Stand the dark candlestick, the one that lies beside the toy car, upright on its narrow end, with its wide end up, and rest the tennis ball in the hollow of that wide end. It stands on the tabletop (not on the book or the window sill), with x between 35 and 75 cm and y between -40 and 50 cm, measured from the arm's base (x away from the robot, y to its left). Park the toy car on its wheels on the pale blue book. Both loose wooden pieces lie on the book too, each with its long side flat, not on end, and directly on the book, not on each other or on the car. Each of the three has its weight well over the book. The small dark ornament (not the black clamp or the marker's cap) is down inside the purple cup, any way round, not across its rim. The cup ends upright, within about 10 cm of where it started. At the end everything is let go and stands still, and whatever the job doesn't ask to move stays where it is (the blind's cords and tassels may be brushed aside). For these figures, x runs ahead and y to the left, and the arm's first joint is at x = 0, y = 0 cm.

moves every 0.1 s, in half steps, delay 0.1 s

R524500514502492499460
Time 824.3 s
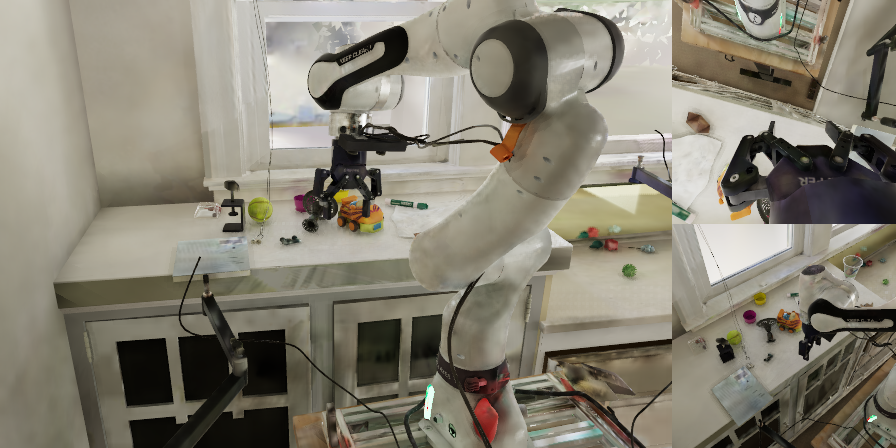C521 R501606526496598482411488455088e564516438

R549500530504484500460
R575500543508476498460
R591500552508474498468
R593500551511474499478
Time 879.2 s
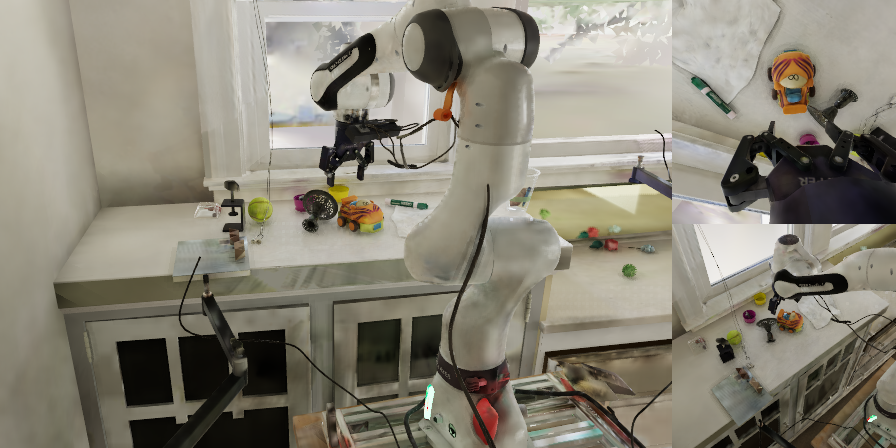C521 R501607594492599512418501443088e548514478

R529514465485490490500
R526514469486490492500
R522512474487490493500
R521512477488492495500
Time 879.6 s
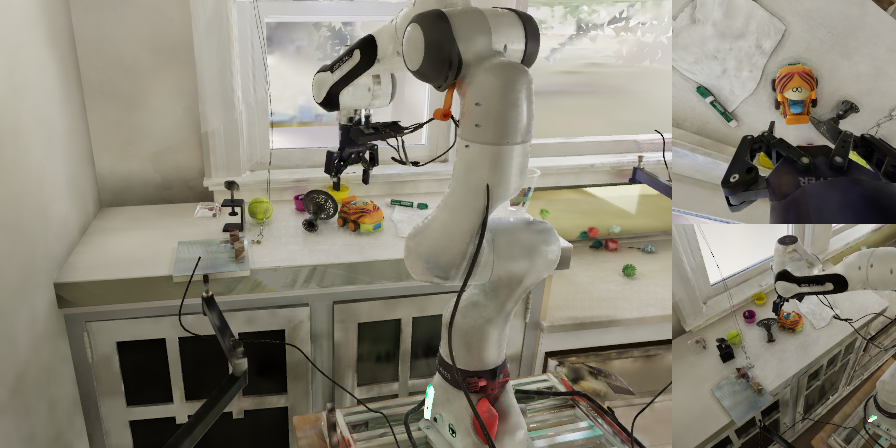C521 R505610591496600507419501441088e548514478

R520512478488492495500
R518510479488492495500
R517510477488492495500
R512506480491492496500
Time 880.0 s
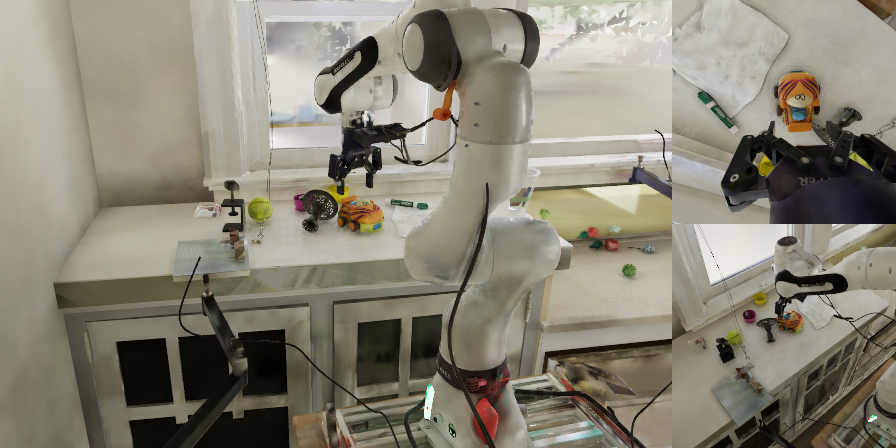C521 R507612590499600504420501440088e548514479

R509502483492492498500
R506498485493494499500
R504498486495494498500
R504496486495494498500
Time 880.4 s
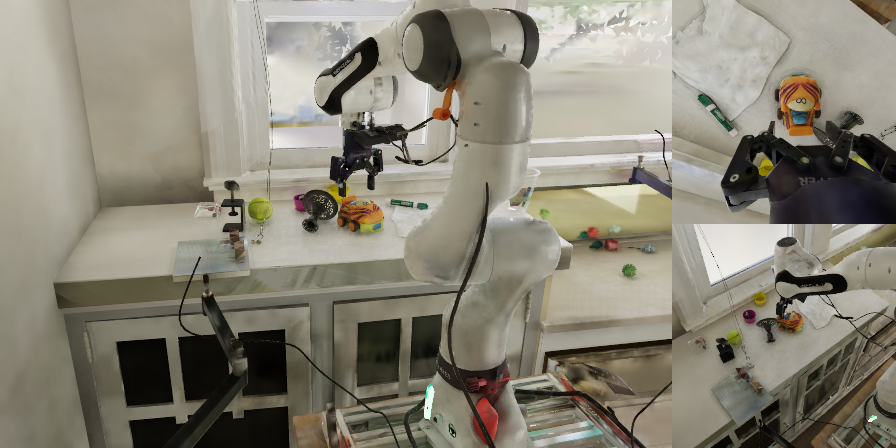C521 R508613589500600502420501440088e548514479

R502496487495494498500
R501496490496496500500
R501496493
R498498497
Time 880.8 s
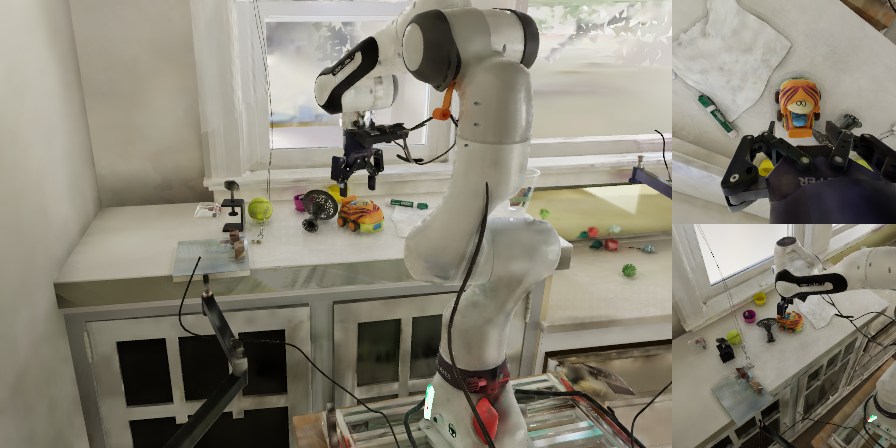C521 R509612588501600500422501438088e548514479

R495498496
R495500496
R496500497
hold
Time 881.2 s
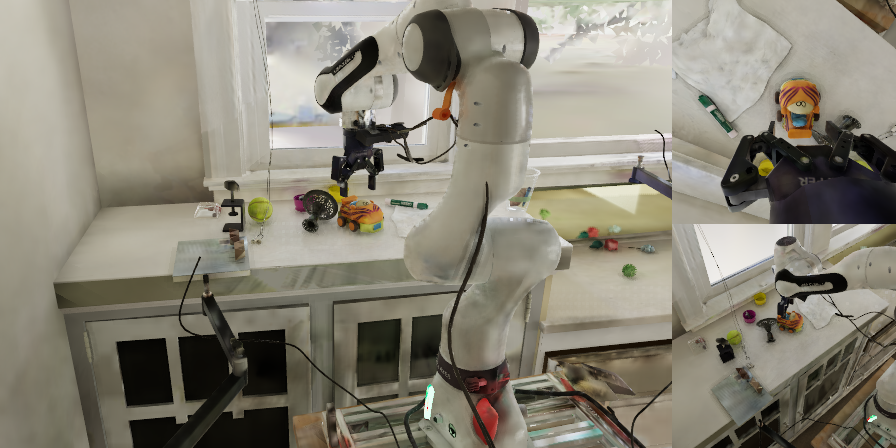C521 R509612588501600500422501437088e548514479

hold
hold
hold
R496500497
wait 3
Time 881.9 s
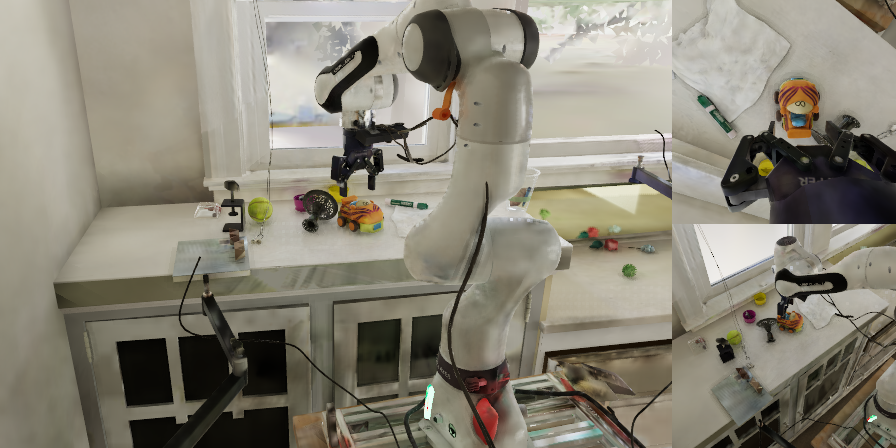C521 R509612587500600500422500438088e548514479

hold
R499522498500498500500
R499546498
R499554498500496500500
R497558504
R495546507
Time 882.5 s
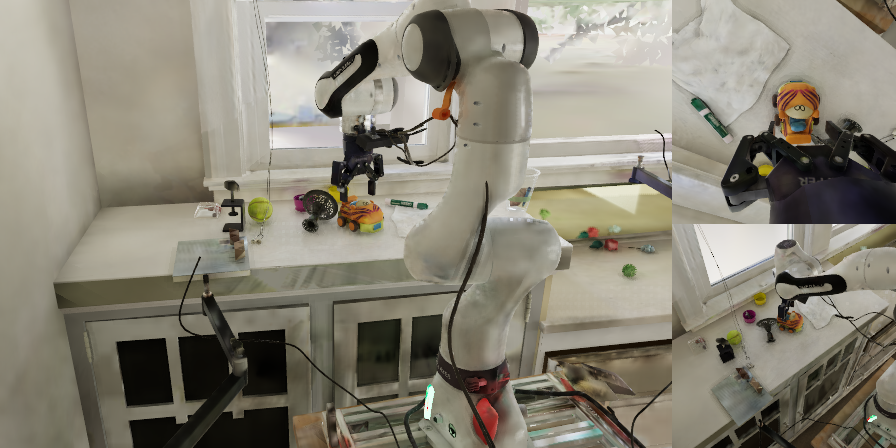C521 R509616586500600498422499437088e548514480

R496536509
R496524509
R497518511504498500500
R497514511504498500500
